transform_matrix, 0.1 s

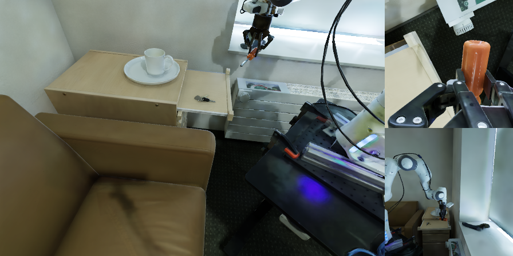R 517 -180 149, -1 -2 -100, -97 -26 2, 29. Camera 106 624 519, 47 -50 -72, -68 -73 6
matrix: 0.258 -0.966 -0.011 0.517 -0.966 -0.258 -0.022 -0.180 0.018 0.016 -1.000 0.149; gripper: 0.029

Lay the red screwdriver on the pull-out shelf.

matrix: 0.500 -0.866 -0.002 0.586 -0.866 -0.500 -0.004 -0.127 0.003 0.003 -1.000 0.108; gripper: 0.000
